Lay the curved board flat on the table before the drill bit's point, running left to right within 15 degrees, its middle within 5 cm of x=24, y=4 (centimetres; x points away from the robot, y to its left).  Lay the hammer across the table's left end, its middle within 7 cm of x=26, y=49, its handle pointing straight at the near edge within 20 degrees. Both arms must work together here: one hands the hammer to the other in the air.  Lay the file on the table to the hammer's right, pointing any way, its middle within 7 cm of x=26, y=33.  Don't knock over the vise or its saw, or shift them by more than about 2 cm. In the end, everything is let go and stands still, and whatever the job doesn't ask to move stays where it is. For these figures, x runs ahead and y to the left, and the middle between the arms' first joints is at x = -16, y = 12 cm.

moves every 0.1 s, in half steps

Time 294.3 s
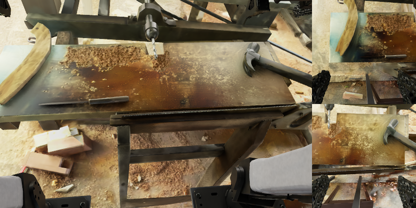C556 R556562343498588547600498508094 L431561336497588548600501505094

R478514501500490500488 L492522518500502500500
R456530501498478499488 L486544538498504499500
R454532500498478499493 L485548541
R452526501503474499486 L483552551500506500500
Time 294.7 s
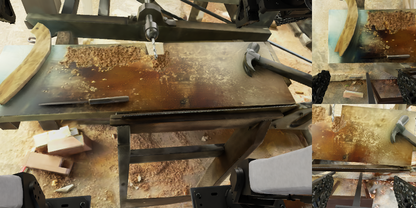C556 R551568343494590542599499515080 L429567340498589545600500504094

R448520504509472499486 L481552559504508500500
R438524502509466499493 L479560565504510500500
R449516502508472501500 L483546556504510500500
R448516506508472501487 L487546557505510498500
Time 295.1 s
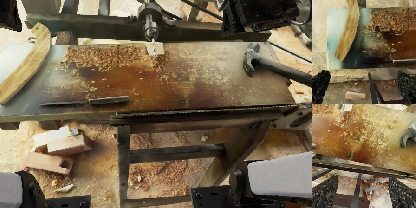C556 R544573343489591541596499528067 L425576347498590543600502502094

R441520505507470503487 L488546560505512498500
R431528503506464502493 L485560565504512495500
R445518501507472503500 L490550554504510495500
R446518503507472505487 L490550554504510495500
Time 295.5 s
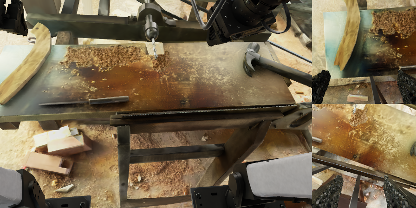C556 R537579343485591538591498541055 L422585354499591542600502498094

R442522504507468505487 L488550558506510496500
R429528503505464504493 L485562565504512495500
R442520504505470504500 L492554551502510494500
R441524505503470503500 L492554551504510495500
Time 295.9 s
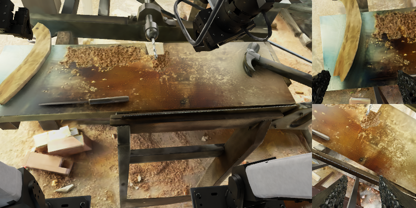C556 R529582343479591537585498553045 L419594362500591542600502495094

R440532507501468503500 L490552554504510495500
R429544504498464504500 L486564564504512495500
R442536504498470504500 L490554550502510494500
R442534504500470504500 L490546554504510495500
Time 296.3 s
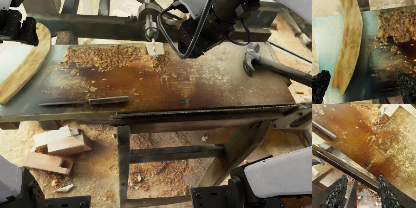C556 R522588343475591533577498564045 L417604368502592539600501492094

R438534504502468505500 L488540560508510497500
R428542502500462504500 L483550571508512497500
R441534501498470504500 L488538560508510497500
R440534503498470504500 L485534561508510497500
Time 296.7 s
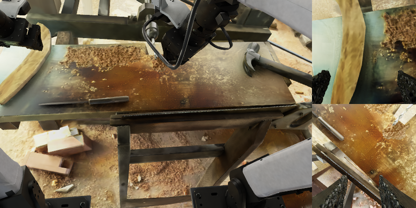C556 R514594343471591528567498574045 L414614375504593537599501489094

R438536502501468503500 L485532565508510497500
R429544498499462502500 L481544577508510497500
R442536497498468504500 L487540557506510496500
R438538498498466504500 L489540552504510495500
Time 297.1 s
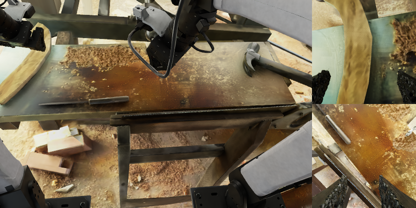C556 R506599344468592524556498583045 L411622383504593537599501486094

R431542499498464504500 L488536554506510496500
R425546497498462504500 L488532558506508496500
R419548496498458504500 L496526540504508495500
R418544500500458504500 L501512522504506495500
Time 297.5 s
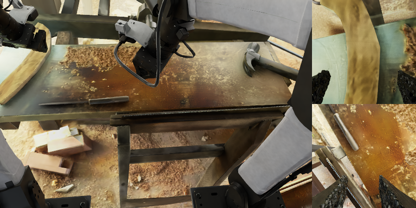C556 R498608343467593516541499591045 L409628388505593537599502483094

R421538501500458504500 L505498515505504493500
R415532505501458507500 L505494515507504494500
R412528508503456508500 L505494515505504493500
R414524507503458508500 L505494515505504493500
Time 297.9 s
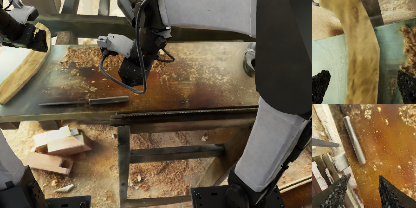C556 R488616344466594509523500597045 L409627389505592538598501482094

R414528503501458507500 L503496512504502495500
R421528501501460507500 L504504502
R426524501501464507500 L503508499
R438520498500468506500 L501506498
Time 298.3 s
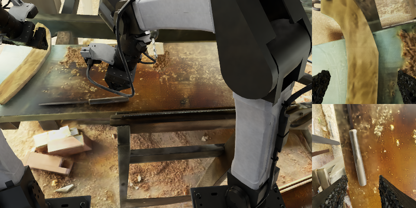C556 R479623345466594503507499600045 L410627390508592539598500482094

R447514497500472506500 L501506498
R453510498500476506500
R458508495498478506500
R464508493498482506500
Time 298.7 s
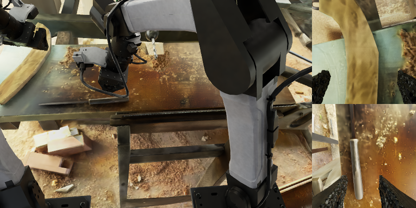C556 R474625346465594501498498600045 L410627390508592539598500482094

R466506492496484505500
R469506491496484505500
R466506492496484505500
R470508489494484504500
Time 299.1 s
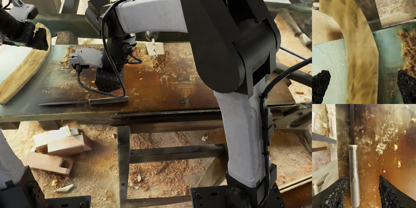C556 R471627347465594501494497600045 L410627390508592539598500482094

R477506488494486504500
R482504486494490504500
R487500486494492504500
R487500486492492503500
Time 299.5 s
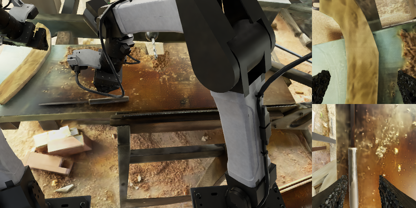C556 R470627347465594500492497600045 L410627391508592539598500482094

R487500486492492503500
R487500486492492503500
R491500485495494502500
R497502488496496500500
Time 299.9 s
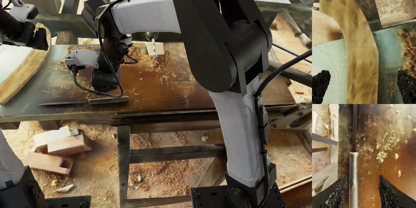C556 R468627347463593498489497599045 L410627391508592539598500482094

R501502492
R502502494
R504502495
R503502497
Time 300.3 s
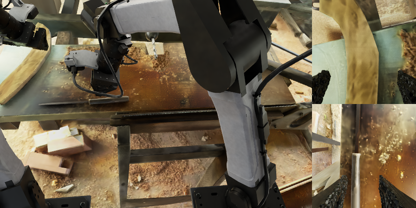C556 R468627346463593497488499599045 L410627391508592539598500482094

R503500499
hold
hold
hold
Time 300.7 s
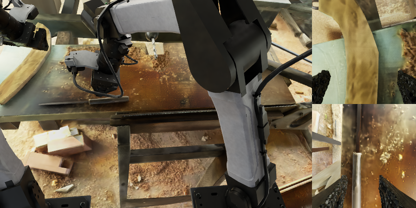C556 R468627345463593496488499599045 L410627390508592539598499482094

hold
R508506492 L499518497500502500500
R514514482 L499536493
R515532480 L499548491
R514544482 L496550494502504501500
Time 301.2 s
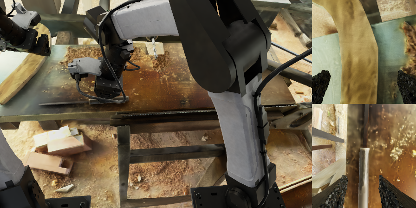C556 R471632342466594493488503599045 L410632388508592538598499481094

R501532498506502507500 L494540500
R492524508508504508500 L492534503
R491518511508504508500 L494524504
R492518508506504507500 L496518505
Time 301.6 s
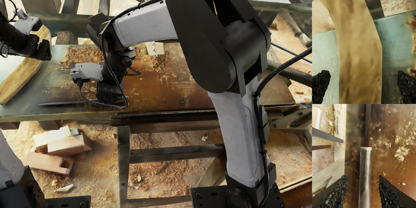C556 R471635342465593495488501599045 L410636388508592539598500481094

R498518504505502504500 L497514503
R500518500 L498514499
R500514500 L501514498
R500514500 L499514497
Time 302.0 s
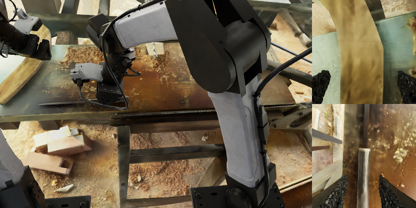C556 R471635343464593496488500599045 L409636389507591540598501480094

R502514501 L501512498
R503514499 L501508498
R502512501499504502465 L502502501501502498460
R499506502501504503465 L502498501501502498460
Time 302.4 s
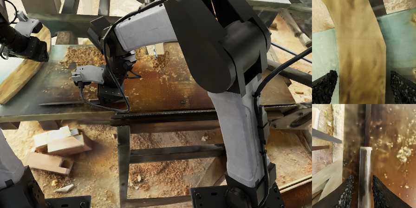C556 R471637342464593496488500599022 L409638388508592539598500480068

R498500504501502503482 L504498502501502498475
R499500502500502500495 L504498502501502498489
R502500501500502500495 L504498502501502498489
R502500501500502500495 L504498502501502498489
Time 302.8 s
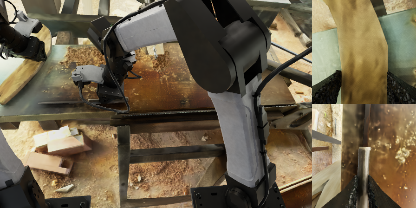C556 R470637342463593496489499599016 L409638388508592539598500480061

R502472501500500500505 L504482502
R502446501 L502464501
R503418499 L491434501
R499392502 L480404500
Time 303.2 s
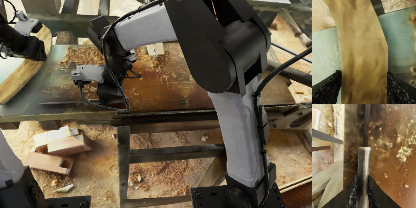C556 R471635342464593495489501599016 L409636388510592538598498479061

R496398505 L475402502
R498414504 L477414503
R503438499 L486434496
R504450500 L493438497
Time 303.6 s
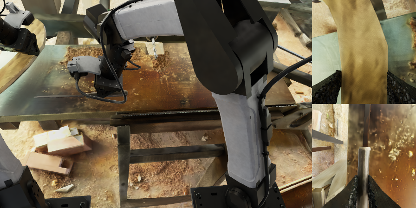C556 R470628342464593495489501599016 L406631387510592537598497479061

R501456503 L490434502
R498466504 L486432507507498505490
R501484503 L488436508507498505490
L491442507507498505490
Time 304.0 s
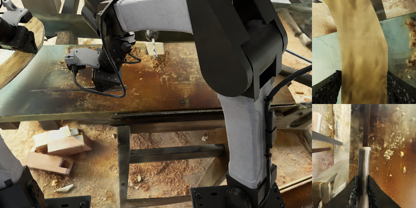C556 R470623342462593497489499599016 L405629387511593536598497479061

R502504501 L493448506507498505490
R499504502 L493450506507498505490
R499504502 L492450508507498505490
R499504502 L492450508507498505490
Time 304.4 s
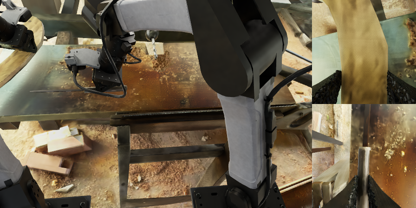C556 R470623342463593496489499599016 L405627387511593536598497479061

R499504502 L492456508507498505490
R499504502 L497466503507498505490
R499504502 L496476500
R499504502 L497488501
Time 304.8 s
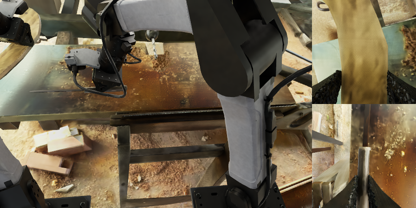C556 R470623342463593496489499599016 L405621388509591539598499479061

R499504502 L498504499
R499504502 L498514499
R500504500 L498514499
R500504500 L498514499
R500504500 L498512499
R500504500 L498512499
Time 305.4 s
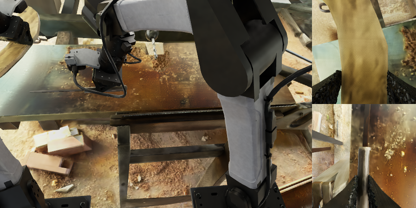C556 R470623342463593496488499599016 L404621388508591540598500479061

R500504500 L500512500
R500504500 L500512500
R502504501 L500512500
R502504501 L500510500
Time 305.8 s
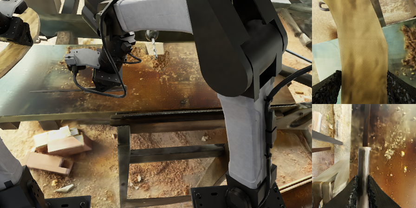C556 R470623342463593496488499599016 L404621388508592539598500479061

L499508502
L499506502
L499504502
L499504502
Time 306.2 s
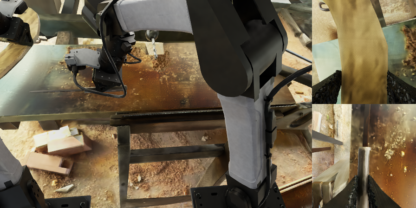C556 R470623342463593496488499599016 L404621388508592539598500479061

L500504500
L500506500
L500504500
L500504500
L500506500
L500504500
L502504501
R494504504498512499500 L500504500
R491504507498522499500 L500504500
R483504515498536499500
R477502518500548500500
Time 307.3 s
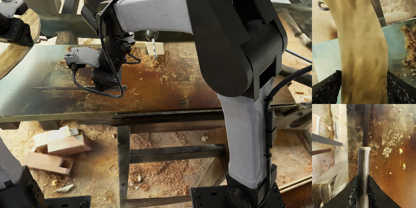C556 R470623343463593499497500600016 L404622388508592539598500479061

R470502520500554500500
R469502522502558501500
R469504526502562501500
R470502531501564503500
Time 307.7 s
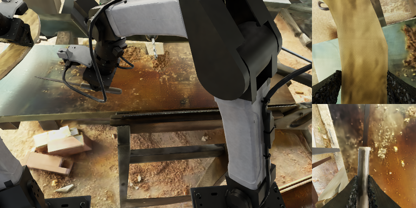C556 R466624344466594507521500598016 L404622388508592539598500479061

R468498534503564503500
R465492537505564504500
R462486538507564505500
R462484538508564508500
